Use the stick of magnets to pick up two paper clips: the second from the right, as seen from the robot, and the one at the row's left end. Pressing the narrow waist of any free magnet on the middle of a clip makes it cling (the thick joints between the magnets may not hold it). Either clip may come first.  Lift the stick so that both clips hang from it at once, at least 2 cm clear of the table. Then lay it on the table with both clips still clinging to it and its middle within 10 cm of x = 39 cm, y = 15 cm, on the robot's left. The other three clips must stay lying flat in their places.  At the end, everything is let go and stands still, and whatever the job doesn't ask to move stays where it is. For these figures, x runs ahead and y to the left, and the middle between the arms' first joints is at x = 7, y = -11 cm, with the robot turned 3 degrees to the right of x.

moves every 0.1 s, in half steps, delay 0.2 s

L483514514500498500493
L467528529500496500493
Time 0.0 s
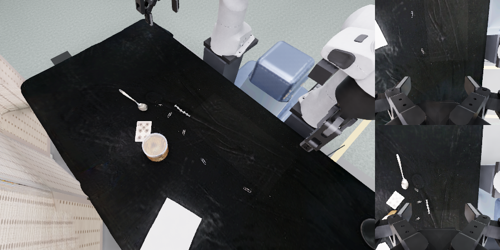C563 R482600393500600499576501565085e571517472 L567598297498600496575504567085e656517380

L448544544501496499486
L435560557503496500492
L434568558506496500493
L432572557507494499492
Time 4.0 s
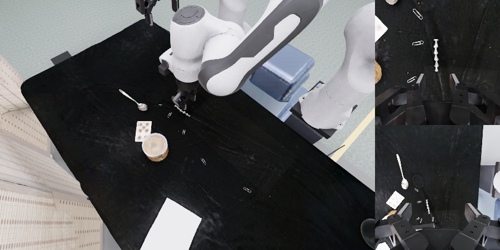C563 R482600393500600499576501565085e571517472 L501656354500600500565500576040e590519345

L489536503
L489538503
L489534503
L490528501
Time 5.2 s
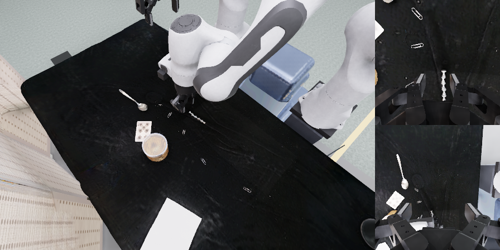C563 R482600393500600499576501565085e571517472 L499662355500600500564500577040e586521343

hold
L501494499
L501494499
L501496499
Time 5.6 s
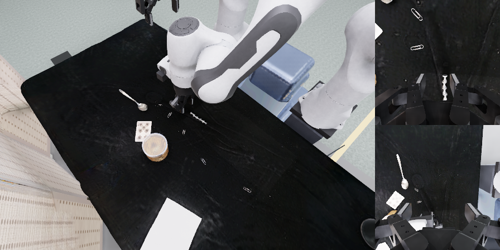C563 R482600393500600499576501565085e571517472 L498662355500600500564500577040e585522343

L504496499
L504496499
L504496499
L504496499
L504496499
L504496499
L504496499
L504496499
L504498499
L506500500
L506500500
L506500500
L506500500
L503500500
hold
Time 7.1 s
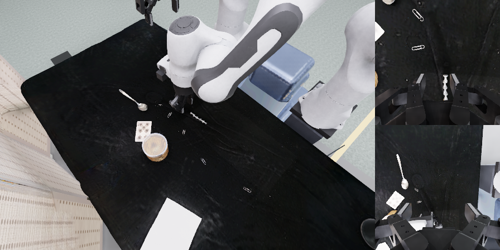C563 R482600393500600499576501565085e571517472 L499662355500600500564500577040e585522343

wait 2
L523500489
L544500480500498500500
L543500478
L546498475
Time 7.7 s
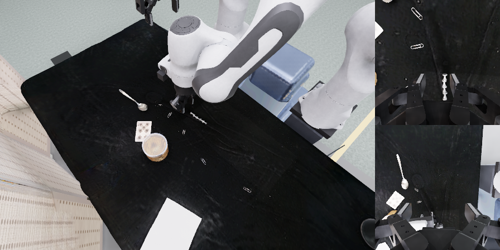C563 R482600393500600499576501565085e571517472 L500662354501600500564500577040e586521343

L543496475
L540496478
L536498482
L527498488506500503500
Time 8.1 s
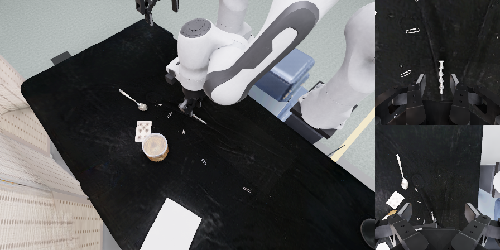C563 R482600393500600499576501565085e571517472 L507662351502600498563501577040e589519344

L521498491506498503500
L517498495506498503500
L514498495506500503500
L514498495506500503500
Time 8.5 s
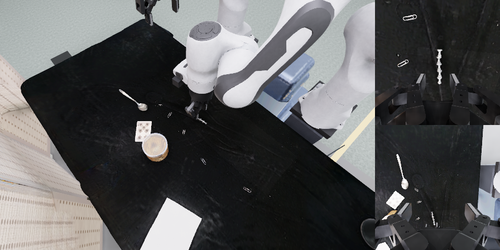C563 R482600393500600499576501565085e571517472 L512662348502600498563501578040e593517345

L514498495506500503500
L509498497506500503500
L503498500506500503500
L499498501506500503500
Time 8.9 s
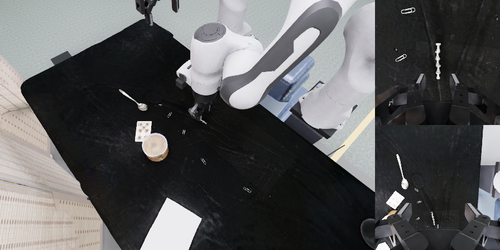C563 R482600393500600499576501565085e571517472 L515662347502600498562501578040e594517345

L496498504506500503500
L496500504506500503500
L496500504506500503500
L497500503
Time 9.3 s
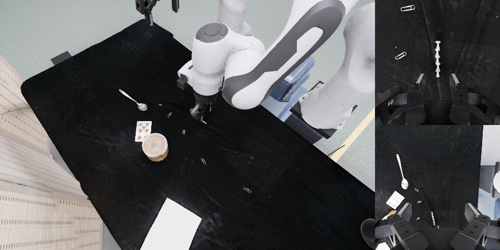C563 R482600393500600499576501565085e571517472 L515662347502600498562501578040e595516345

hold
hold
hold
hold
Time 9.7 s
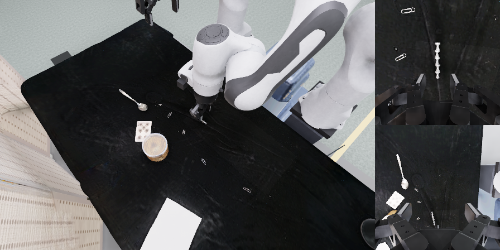C563 R482600393500600499576501565085e571517472 L515662347501600500562500578040e595516345

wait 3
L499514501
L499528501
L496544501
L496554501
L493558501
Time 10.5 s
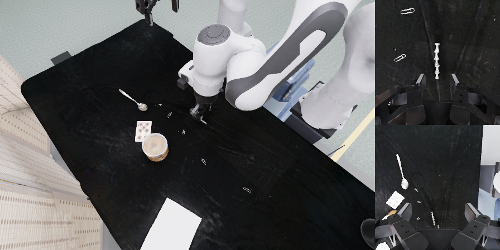C563 R482600393500600499576501565085e571517472 L515662347500600500562500578040e594517344

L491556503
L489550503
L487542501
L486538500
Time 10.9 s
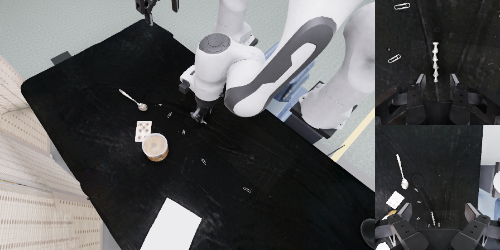C563 R482600393500600499576501565085e571517472 L516668347500600501562499578040e591518343

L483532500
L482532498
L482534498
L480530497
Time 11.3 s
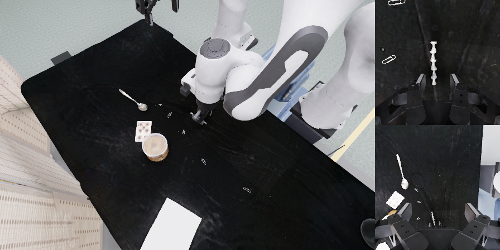C563 R482600393500600499576501565085e571517472 L517671348500600501562499578040e588520342

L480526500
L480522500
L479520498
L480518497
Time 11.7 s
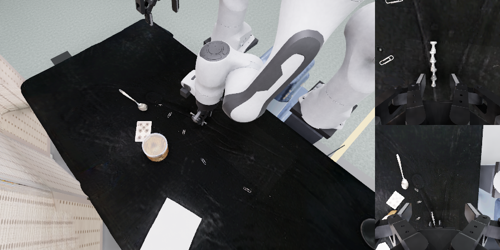C563 R482600393500600499576501565085e571517472 L517673348500600501562499578040e587521341

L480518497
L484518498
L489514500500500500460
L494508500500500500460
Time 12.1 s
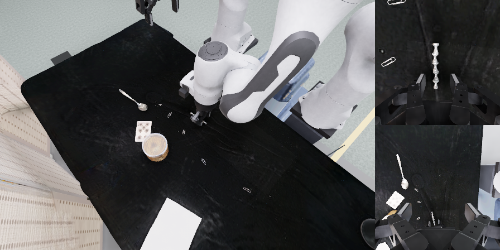C563 R482600393500600499576501565085e571517472 L515674347500600500562500578040e586522341

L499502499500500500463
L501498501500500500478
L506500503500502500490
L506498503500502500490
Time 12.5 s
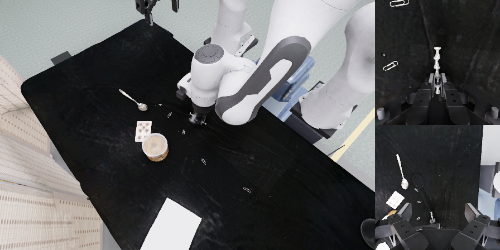C563 R482600393500600499576501565085e571517472 L514675347500600500562500578010e584523340

L506498503500500500490
L506498503
L506498503
L506498503
L506498503
L506498503
L506498503
L506498503
L506498503
L506498503
L506498503
L506498503
L506498503
L506482503
L504466504
L480454505500496500490
L455444502500488500490
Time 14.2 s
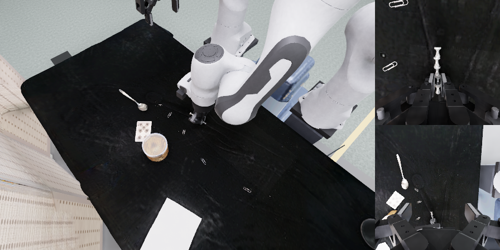C563 R482600393500600499576501565085e571517472 L514675348500600500563500578010e584523341

L431452497499484499490
L415464495499484499490
L415478498500484497490
L424494504501486496490
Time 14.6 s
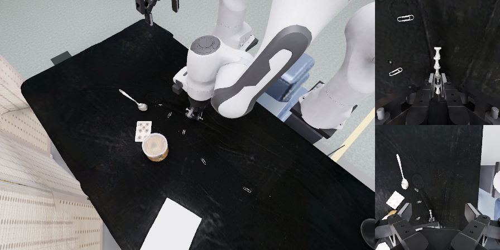C563 R482600393500600499576501565085e571517472 L507669349499600499559501581010e584522342

L435508504503488494490
L443512502503488494490
L451512498504490496490
L456508495503490497490
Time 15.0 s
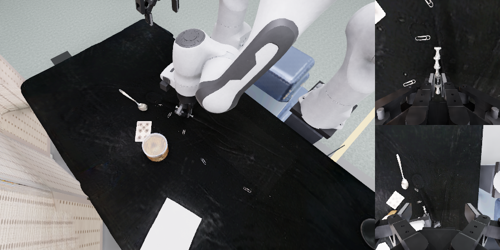C563 R482600393500600499576501565085e571517472 L500668351498600499555502583010e582524342

L463502494501492496490
L466500494501492496490
L466498494501492496490
L465496495501492496490
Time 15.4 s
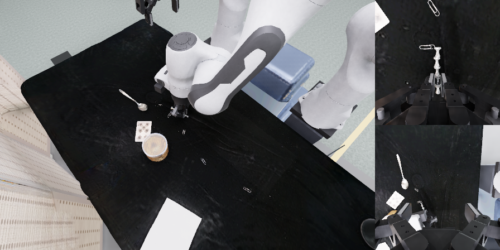C563 R482600393500600499576501565085e571517472 L496670351499600500552501585010e578527341

L466498494501494496490
L472496494501494496490
L476496492
L480496494
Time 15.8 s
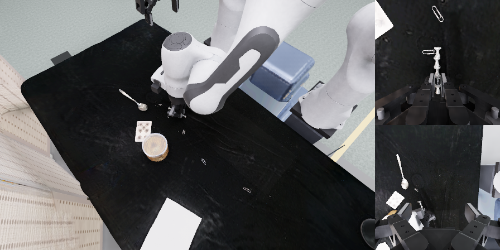C563 R482600393500600499576501565085e571517472 L493671352499600500551501586010e577528341

L482494493
L485494493
L485494493
L485494493
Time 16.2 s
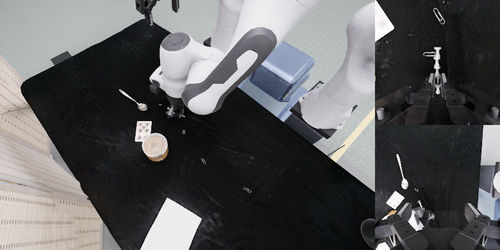C563 R482600393500600499576501565085e571517472 L492671352499600500550501587010e576529341

L489496497
L494500497
hold
hold
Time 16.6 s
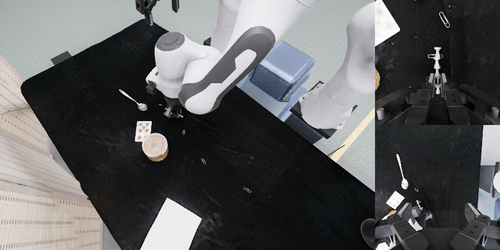C563 R482600393500600499576501565085e571517472 L490670351501600500548500588010e576529342

hold
hold
hold
hold
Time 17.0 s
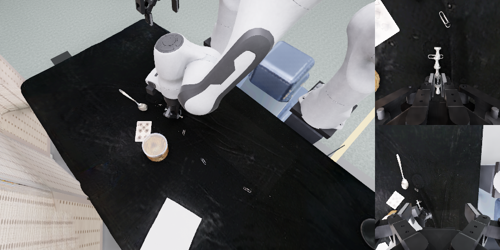C563 R482600393500600499576501565085e571517472 L490671351501600500549499587010e575530342

L497504500
L494510500
L492516500
L489522500
L489518500
L489514500
L490508498
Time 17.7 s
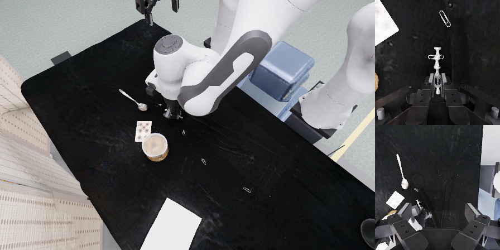C563 R482600393500600499576501565085e571517472 L490672351502600500549499587010e574530341

L492504500
L493502498
L494502500
L494504500
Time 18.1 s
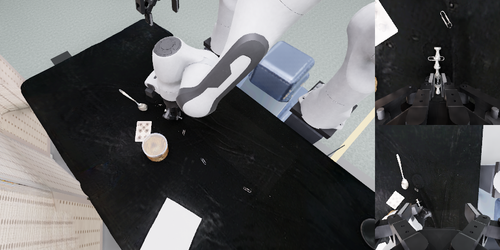C563 R482600393500600499576501565085e571517472 L490673351502600501549499587010e573531341

L494504500
L496504499
L496502499
L499506499
L500508497
L500512497
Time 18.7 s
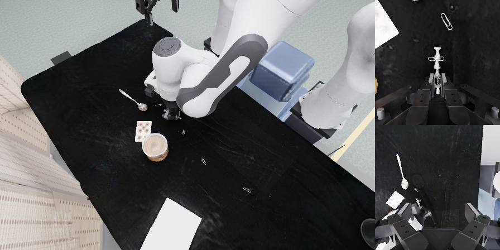C563 R482600393500600499576501565085e571517472 L489673351501600501549499587010e573532341

L501516499
L501514499
L500510500
L500508500
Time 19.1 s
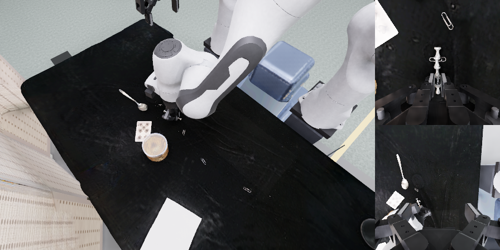C563 R482600393500600499576501565085e571517472 L489675351501600501549499587010e573532341

L500508500
L501490499
L503472500
L524454482500484500490
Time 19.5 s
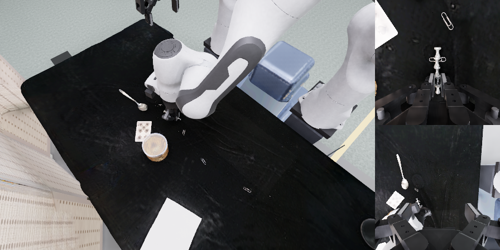C563 R482600393500600499576501565085e571517472 L489675351500600500550499587010e572532341

L546436467500468500490
L570436449500458500490
L596442438500456497490
L610452436500458497490
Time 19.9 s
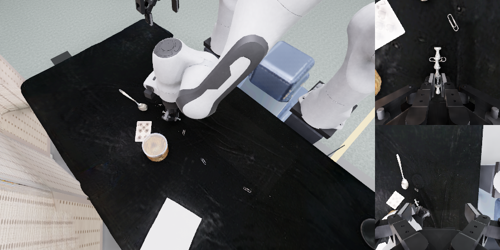C563 R482600393500600499576501565085e571517472 L489672348499600500543500590010e574531341

L613464439501458499490
L611472443501458501490
L609476446501458501490
L607478447501458501490
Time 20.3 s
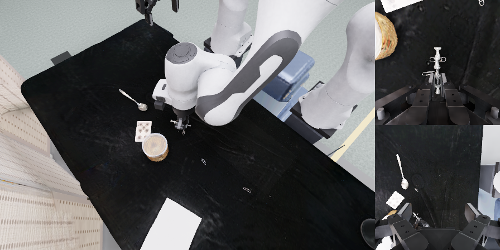C563 R482600393500600499576501565085e571517472 L499668338501600499525501597010e582525341

L607478447503458500490
L604478447501460501490
L603478445501460501490
L604478447501458501490
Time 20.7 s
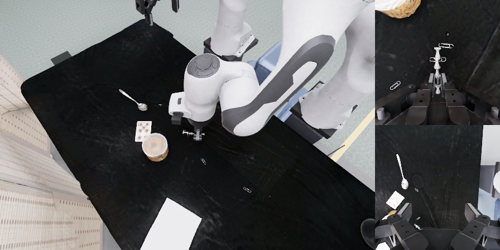C563 R482600393500600499576501565085e571517472 L511668329501600499506501600010e588521340

L603478448501458501490
L601478450501458501490
L601480450503458503490
L601480452503458503490
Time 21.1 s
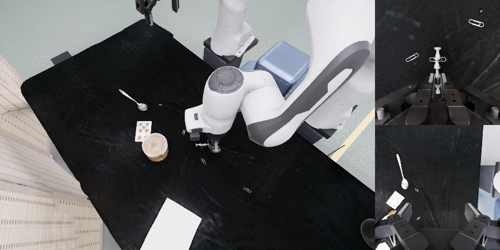C563 R482600393500600499576501565085e571517472 L524668318501600499486501599010e594518339

L603482451500458503490
L603482451500458503490
L601482452500460503490
L600482454501460501490
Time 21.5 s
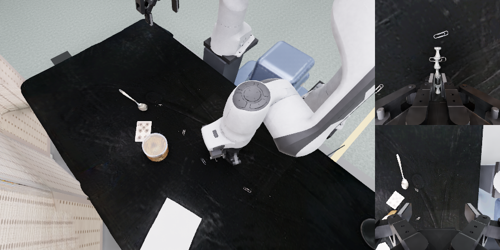C563 R482600393500600499576501565085e571517472 L535668309501600500470501595010e598516338

L597484457501460501490
L590484461501462504490
L573486475501468504490
L563490484501470504490
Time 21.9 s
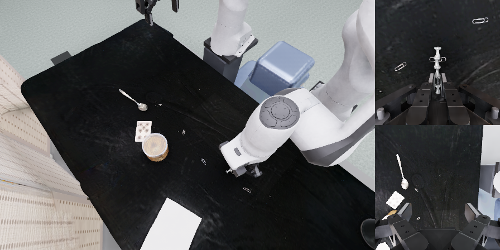C563 R482600393500600499576501565085e571517472 L546668300502600500454501589010e603514337

L555492491501470501490
L550494494501472501490
L547494497501474501490
L541494499500476503490
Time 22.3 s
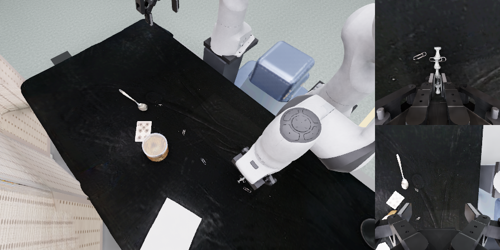C563 R482600393500600499576501565085e571517472 L553668294501600500442501582010e605514336

L537494504501480504490
L532498508501482504490
L528504509503480503490
L527508510501480501490
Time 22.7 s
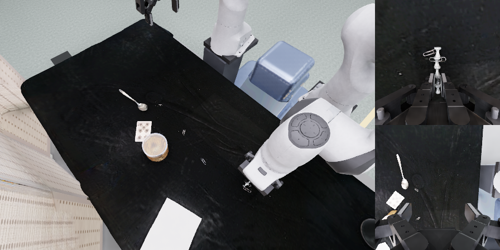C563 R482600393500600499576501565085e571517472 L556668292501600499436501576010e605514335

L524510510501480501490
L522510512501486501490
L520508512501490501490
L518506513503492500490
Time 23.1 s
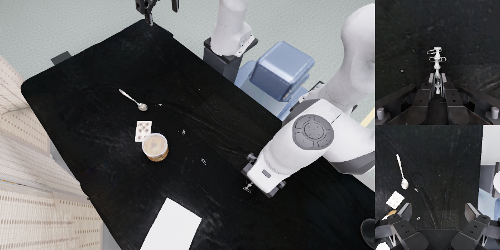C563 R482600393500600499576501565085e571517472 L558669291500600499431501572010e605514335

L518502513503492500490
L517502512503492500490
L517500512501492501490
L517500512501494501490
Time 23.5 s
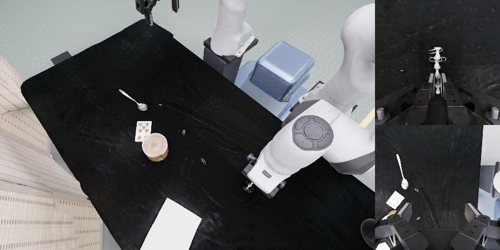C563 R482600393500600499576501565085e571517472 L558670292500600499430501571010e605514334

L511498509
L508496506
L501494501
L499492501
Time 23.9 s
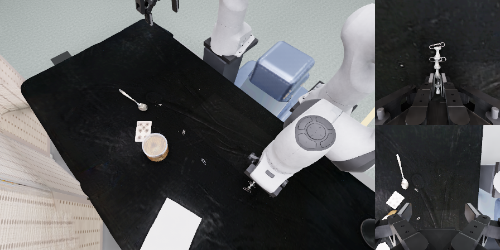C563 R482600393500600499576501565085e571517472 L560671293501600500427500569010e605514334

L496492501
L497492503
L500494503
hold
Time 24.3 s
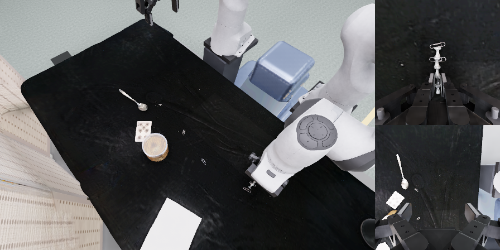C563 R482600393500600499576501565085e571517472 L560670293500600500427500569010e605514335

hold
hold
hold
hold
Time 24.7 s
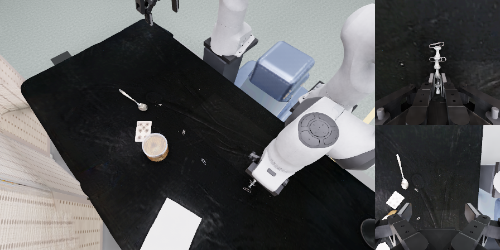C563 R482600393500600499576501565085e571517472 L560670293499600500427500569010e606514335

hold
L499510496
L495516491
L493524490
L490530487
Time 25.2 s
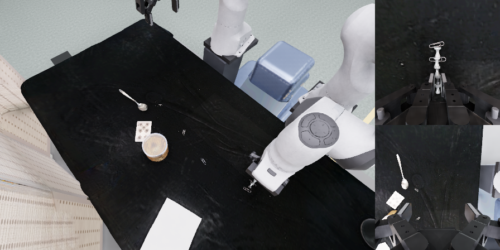C563 R482600393500600499576501565085e571517472 L560670293499600500428500569010e606514335

L489528488
L488526487
L485522487
L483520486
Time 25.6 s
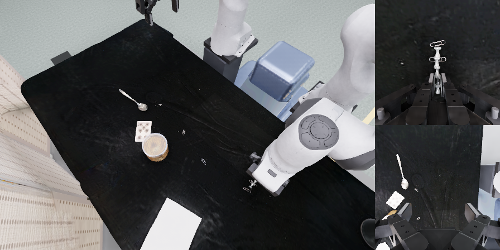C563 R482600393500600499576501565085e571517472 L561671293500600500428500569010e606514335

L483518486
L483518486
L488516487
L492514491
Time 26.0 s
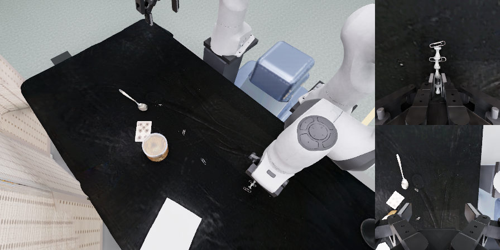C563 R482600393500600499576501565085e571517472 L560671293500600500428500569010e605515334

L496508496
hold
L501500501
L503502503
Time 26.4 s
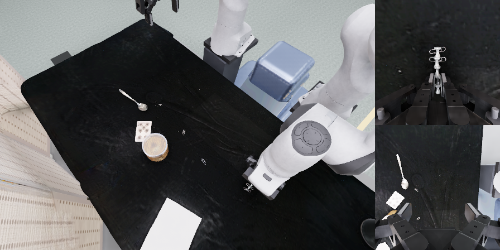C563 R482600393500600499576501565085e571517472 L559674291500600500428500569010e602516331

L503508503
L503512503
L504512504
L504510504
